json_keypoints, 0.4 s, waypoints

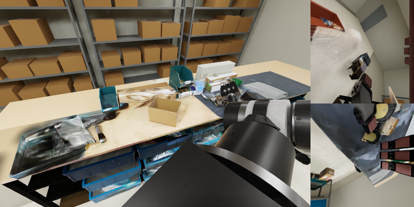R 264 -1028 54, 59 -30 -75, -30 -94 14, 66, tips -26 91 162, -18 159 185, -23 182 161, -21 201 132. L 405 480 60, 94 -1 -34, -12 -94 -32, 122, tips -34 -91 164, 70 -223 214, 65 -250 189, 62 -267 155. Base. Head -44 38. Camera 89 -40 655, 56 -55 -61, -70 -72 1
{"right": {"points": [192.7, -992.0, 143.8, 276.5, -987.0, 47.8, 250.7, -1068.4, 59.8], "thumb": [-25.8, 90.9, 161.8], "index": [-18.4, 159.3, 184.6], "middle": [-23.2, 182.3, 160.5], "ring": [-20.9, 201.1, 132.4]}, "left": {"points": [291.9, 481.3, 101.4, 395.8, 413.5, 37.8, 413.5, 547.0, 82.9], "thumb": [-34.2, -91.0, 164.0], "index": [70.3, -223.1, 214.1], "middle": [64.9, -250.0, 188.6], "ring": [61.8, -267.1, 155.1]}, "base": [0.0, 0.0, 0.000], "head": [-0.765, 0.663]}

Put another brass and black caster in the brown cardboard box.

{"right": {"points": [192.0, -992.5, 112.7, 275.4, -987.9, 16.5, 250.0, -1068.7, 28.6], "thumb": [-25.3, 91.0, 161.5], "index": [-18.2, 159.7, 184.9], "middle": [-22.9, 182.5, 160.7], "ring": [-20.6, 201.5, 132.6]}, "left": {"points": [291.7, 481.4, 101.4, 395.6, 413.7, 37.7, 413.2, 547.1, 82.9], "thumb": [-34.3, -90.9, 164.1], "index": [70.2, -223.1, 214.1], "middle": [64.8, -250.0, 188.6], "ring": [61.7, -267.1, 155.1]}, "head": [-0.763, 0.663]}
